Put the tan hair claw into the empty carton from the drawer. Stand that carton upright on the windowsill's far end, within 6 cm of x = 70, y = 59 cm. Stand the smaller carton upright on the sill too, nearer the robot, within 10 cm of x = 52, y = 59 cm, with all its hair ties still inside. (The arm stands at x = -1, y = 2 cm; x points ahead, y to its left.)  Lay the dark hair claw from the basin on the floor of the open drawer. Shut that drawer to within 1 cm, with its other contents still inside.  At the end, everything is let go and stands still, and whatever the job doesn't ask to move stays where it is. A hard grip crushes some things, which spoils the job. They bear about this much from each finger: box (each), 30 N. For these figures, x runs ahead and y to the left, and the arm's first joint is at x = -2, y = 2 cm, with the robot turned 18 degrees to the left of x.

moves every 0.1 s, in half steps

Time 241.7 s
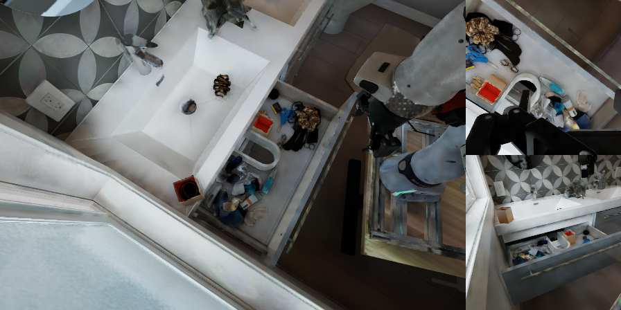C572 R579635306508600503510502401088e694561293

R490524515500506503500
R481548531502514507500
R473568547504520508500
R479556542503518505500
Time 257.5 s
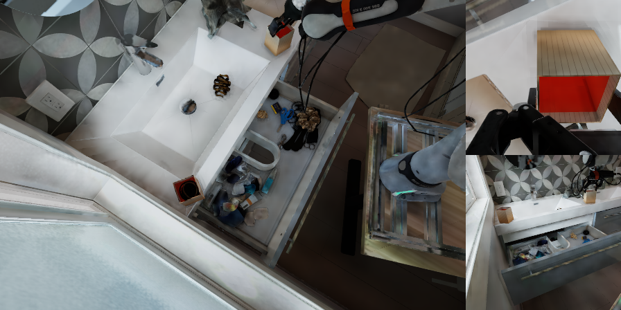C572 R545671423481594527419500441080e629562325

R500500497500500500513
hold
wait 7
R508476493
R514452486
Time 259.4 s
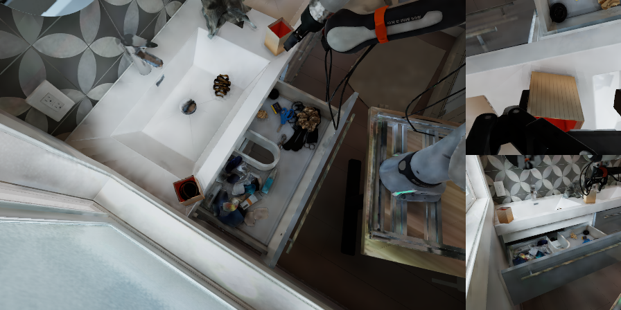C572 R556668404481595523430504429088e641555314

R541534400500470497500
R532542405500470497500
R523548409501470498500
R510558419500472500500
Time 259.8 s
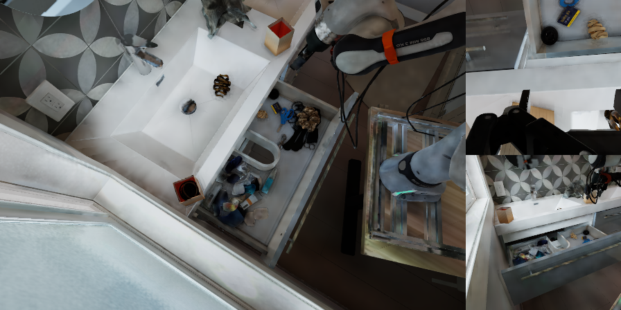C572 R560676392481596521440506420088e645554310

R501564424500474500500
R495568432500478500500
R487576439499478502500
R481582444499480502500
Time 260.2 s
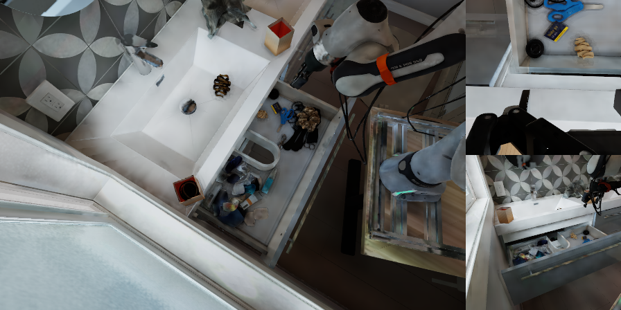C572 R560686382479596519450506414088e642555311

R478586450500480500500
R478588454502480501500
R476588456502482501500
R478588457502482501500
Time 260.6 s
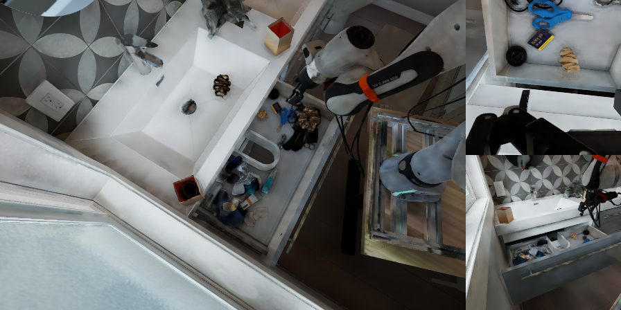C572 R557699374477596518458507410088e633557315

R475592467503484502476
R473594476506486505476
R474596487508488506479
R473598502508490509489
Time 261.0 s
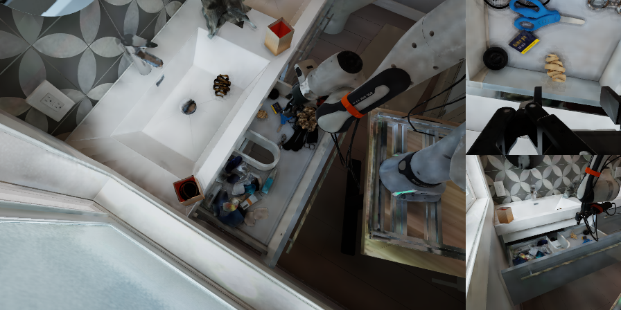C572 R553711368473594519464508407065e623564322

R468600515510494510500
R465594526510496513500
R469574526508496509500
R470566525508496509500
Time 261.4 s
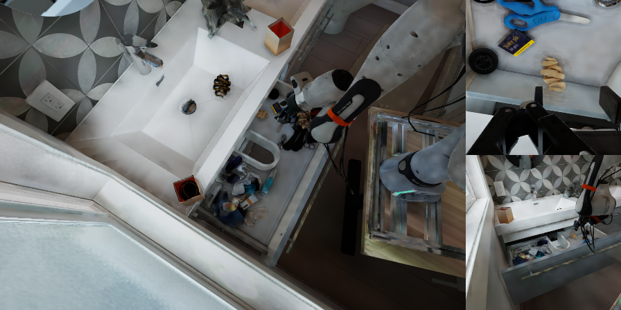C572 R550724369467592522464509407064e613574332

R472554526508496509500
R475546526508496509500
R479540524508496506500
R483536522506498505500
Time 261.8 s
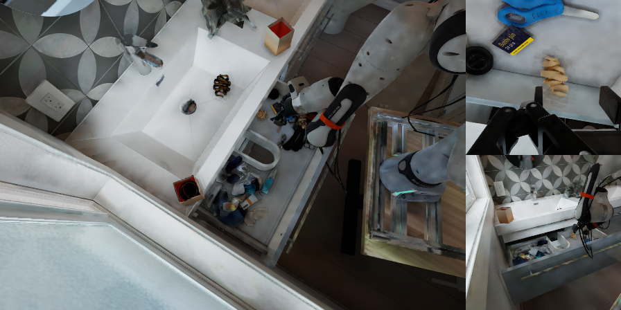C572 R546730370463590524464510407064e608581337

R484530520505498504500
R487526520506496502500
R488522519506496502500
R490522520506496502500
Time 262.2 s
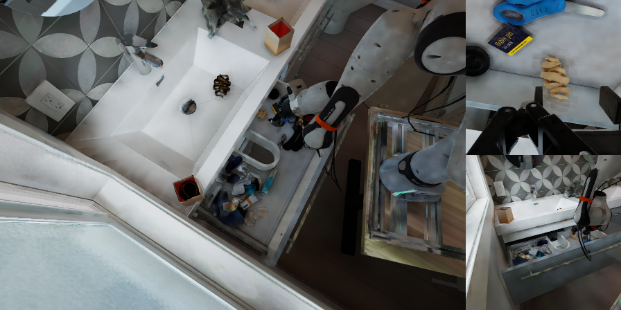C572 R544733371461589525464510407064e606585339

R491522518506496502500
R495518516506496502500
R498512516
R500508516
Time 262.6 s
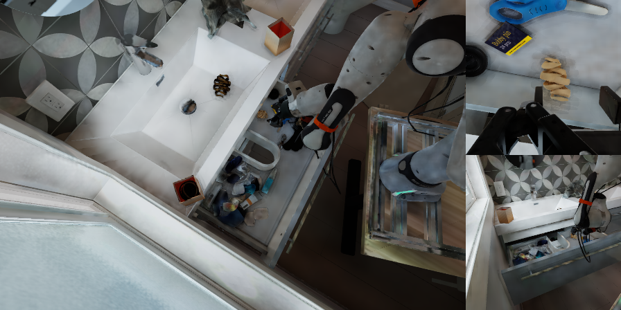C572 R543735371460588526464511407064e604588341

R500504516
R502502514
R500502513
R501504511
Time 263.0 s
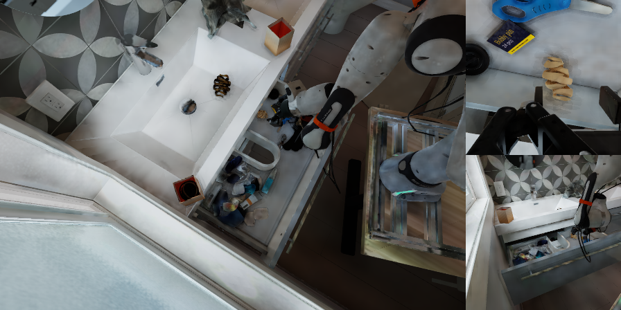C572 R543735373460588526465512407064e604588341

R501504508
R502504504
hold
hold
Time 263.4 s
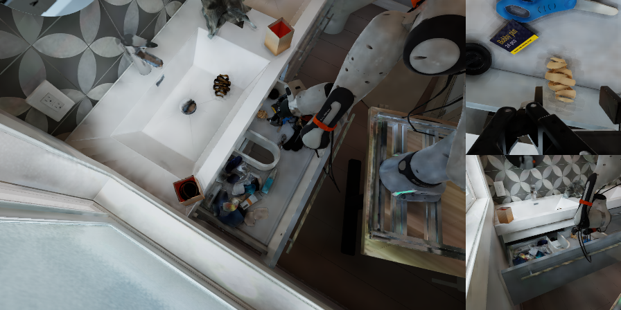C572 R544736373460588527466512407064e604589342

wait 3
R489516507
R480536515
R475550519
R474558520501498498500
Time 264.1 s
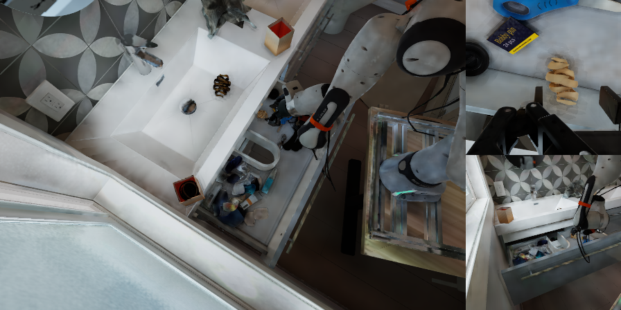C572 R541739375459587527465512407064e603592343

R477556520
R483540515
R484532513
R486524512
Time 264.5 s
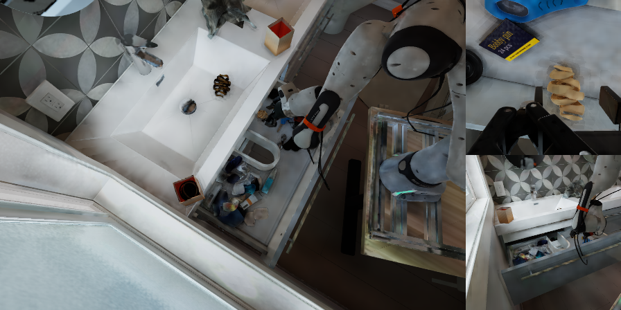C572 R539745377459587527466512407064e600598345

R487522510
R488522509
R489522507
R489522507
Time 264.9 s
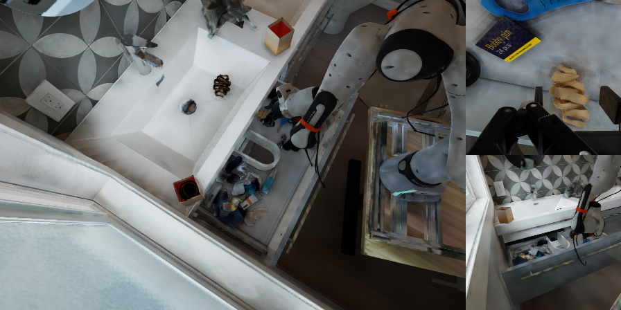C572 R537747378459587527465512407064e599601346

R491522505
R493516505
R496512502
R497508500
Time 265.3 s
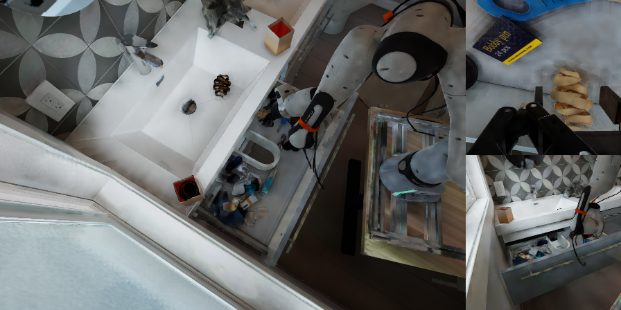C572 R537749379459587527465512407064e599603347

R498504499
R498504499501498496460
R498502499501498496460
R500502497500498497460
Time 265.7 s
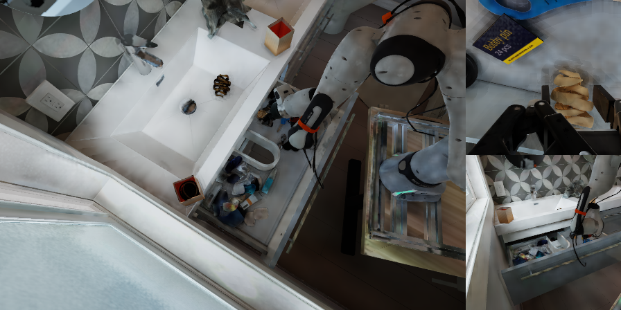C572 R536750379460587528467514407047e598603346

R500500497498500499460
R503500500498502499460
R503500500497502500460
R503500500497502500460
